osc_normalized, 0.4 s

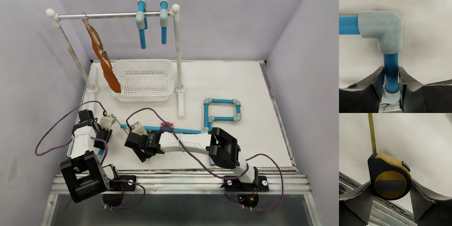R 135 153 57, 35 26 -90, 63 -77 2, 54. L 169 377 42, 22 -5 -97, -29 -96 -2, 21. Camera -164 49 967, 49 0 -87, 0 -100 0

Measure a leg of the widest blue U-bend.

[0.000, 0.000, 0.000, 0.000, 0.000, 0.000, 0.32, -0.014, 0.000, -0.098, -0.014, 0.004, -0.031, 1.00]
